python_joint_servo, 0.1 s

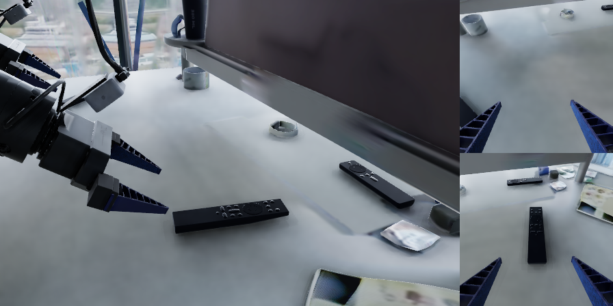R joints 5 -42 45 -125 40 66 -7, 339 -253 73, 84 -19 -51, -23 -97 0, 103. L joints 49 18 -12 -142 10 27 93, 256 216 113, 83 -13 -55, -17 -99 -1, 103. Camera 214 -710 348, 41 80 -43, 89 -45 1
right.servo_j([0.085, -0.740, 0.793, -2.186, 0.701, 1.151, -0.123])
right.gripper.move(0.103)
left.servo_j([0.849, 0.310, -0.206, -2.476, 0.174, 0.479, 1.628])
left.gripper.move(0.103)

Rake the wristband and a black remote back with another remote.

right.servo_j([0.083, -0.738, 0.796, -2.177, 0.707, 1.147, -0.119])
right.gripper.move(0.100)
